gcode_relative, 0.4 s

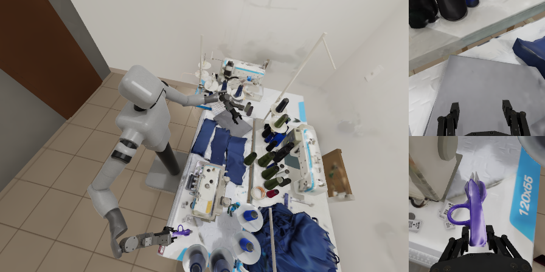R 286 -526 135, 67 25 -70, 33 -94 -2, 25. L 573 408 88, 67 -30 -68, -42 -91 -1, 63. Camera 434 -430 1129, -11 50 -86, 98 22 0

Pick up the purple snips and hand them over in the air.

T1 G91 G1 X-0.7 Y3.1 Z90.2 A-0.2 B0.3 C0.0 S0.0
T2 G91 G1 X0.0 Y0.0 Z0.0 A0.0 B0.0 C0.0 S62.4
